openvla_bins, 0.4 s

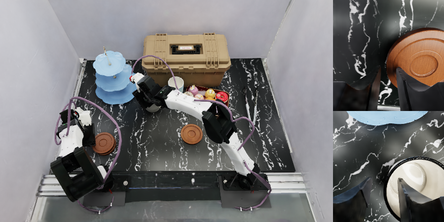R -114 -50 1028, -50 -8 86, 70 -63 35, 39. L -360 152 977, -2 19 98, 99 -15 5, 24. Camera 947, -3 -51 -86

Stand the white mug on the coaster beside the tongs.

128 126 127 128 128 128 0 129 127 126 129 129 128 0
